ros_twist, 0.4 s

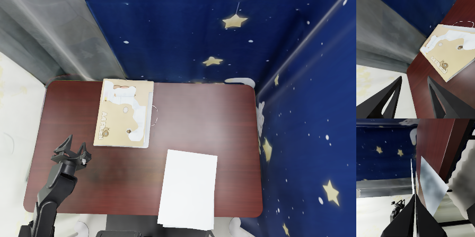R 46 -245 66, 98 16 -9, -9 -1 -100, 1. L 362 254 200, 93 -3 -38, -32 -56 -76, 55. Camera 211 -120 1078, 27 1 -96, 3 -100 0

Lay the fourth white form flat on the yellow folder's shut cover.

right_twist: {linear: {x: 0.129, y: 0.018, z: 0.010}, angular: {x: -0.03, y: 0.02, z: 0.08}}
right_gripper: {position: 0.000}
left_twist: {linear: {x: 0.000, y: 0.000, z: 0.000}, angular: {x: 0.00, y: 0.00, z: 0.00}}
left_gripper: {position: 0.056}
